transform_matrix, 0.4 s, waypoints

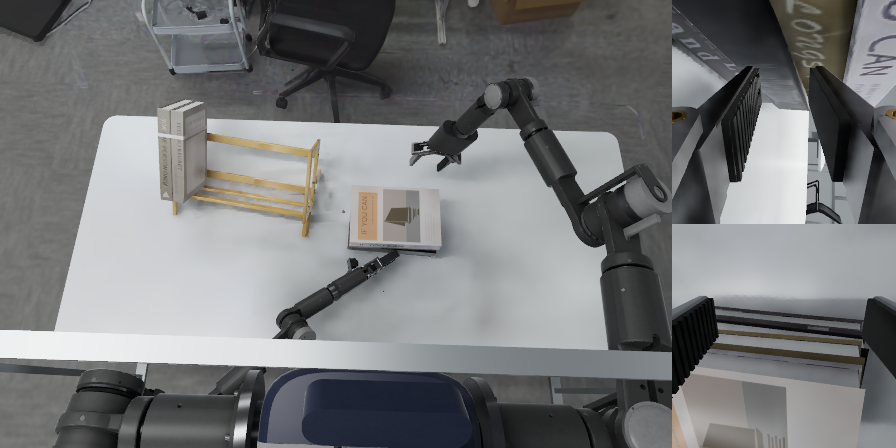R 647 -191 156, 1 26 -97, -5 -97 -26, 73. L 409 -108 66, 56 -80 -21, 5 -22 97, 26. Camera 62 51 1269, 34 0 -94, 3 -100 1
right matrix: 0.999 -0.045 0.011 0.647 -0.046 -0.966 0.255 -0.191 -0.001 -0.255 -0.967 0.156; gripper: 0.073
left matrix: 0.826 0.052 0.562 0.409 0.558 -0.217 -0.801 -0.108 0.080 0.975 -0.208 0.066; gripper: 0.026

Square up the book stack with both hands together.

right matrix: 0.999 -0.043 0.011 0.647 -0.044 -0.965 0.260 -0.190 0.000 -0.260 -0.966 0.154; gripper: 0.074
left matrix: 0.827 0.049 0.560 0.378 0.556 -0.222 -0.801 -0.105 0.085 0.974 -0.211 0.094; gripper: 0.067
